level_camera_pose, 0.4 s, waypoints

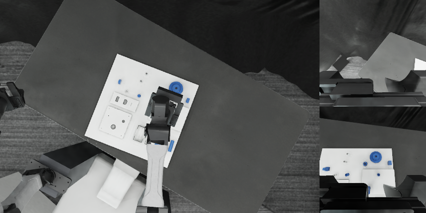R 14 1105 29, 17 87 47, 94 0 -35, 73. L -527 973 90, -10 67 73, 99 3 11, 74. Camera 1194, 0 100 5, 100 0 0
R503776257517587547594500465073 L368743273490567573599503511074

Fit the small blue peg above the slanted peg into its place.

R509779258518587546593500464028
